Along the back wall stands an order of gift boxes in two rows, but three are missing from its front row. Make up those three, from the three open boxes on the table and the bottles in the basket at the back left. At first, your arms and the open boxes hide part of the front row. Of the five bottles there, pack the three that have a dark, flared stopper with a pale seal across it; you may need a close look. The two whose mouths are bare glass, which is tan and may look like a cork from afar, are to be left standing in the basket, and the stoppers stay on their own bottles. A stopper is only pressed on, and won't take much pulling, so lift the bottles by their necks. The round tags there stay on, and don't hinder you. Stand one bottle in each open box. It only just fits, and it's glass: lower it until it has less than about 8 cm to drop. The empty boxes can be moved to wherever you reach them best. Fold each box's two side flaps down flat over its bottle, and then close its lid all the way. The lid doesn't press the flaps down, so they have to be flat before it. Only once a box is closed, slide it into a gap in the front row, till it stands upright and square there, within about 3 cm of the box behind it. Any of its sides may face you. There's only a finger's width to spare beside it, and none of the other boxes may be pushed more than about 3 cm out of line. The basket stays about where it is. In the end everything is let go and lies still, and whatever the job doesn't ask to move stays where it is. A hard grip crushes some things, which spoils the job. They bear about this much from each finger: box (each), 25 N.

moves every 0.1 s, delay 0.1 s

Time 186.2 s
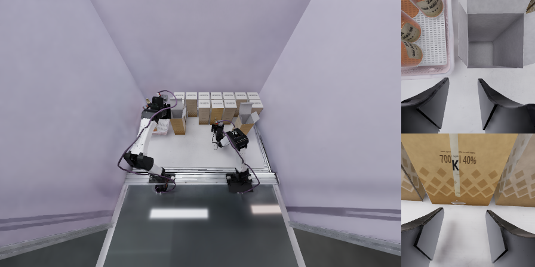C558 R542728415500512599600498500061 L438665391500567574600501499042

R497497497
R498502498
R500503499
hold
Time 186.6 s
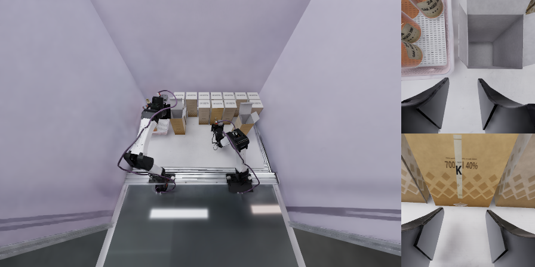C558 R541726415500511599600498500061 L438665391500566575600501499042

hold
hold
R495491490500495500500 L500505508
R490480481501490500500 L500509517
R489477479501488500500 L500511519
